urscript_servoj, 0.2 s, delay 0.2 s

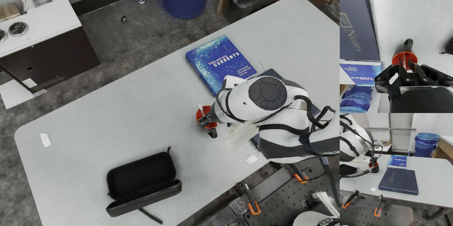R joints -7 14 5 -149 -56 180 50, 474 58 89, 28 1 -96, -5 100 -1, 23. Camera 314 316 768, 33 -20 -92, -52 -85 0
servoj([-0.1247, 0.2457, 0.0822, -2.5999, -0.9763, 3.1491, 0.8765])
rq_move(182)

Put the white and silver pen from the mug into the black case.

servoj([0.0027, 0.3461, -0.0512, -2.5208, -1.0813, 3.1920, 1.0013])
rq_move(183)
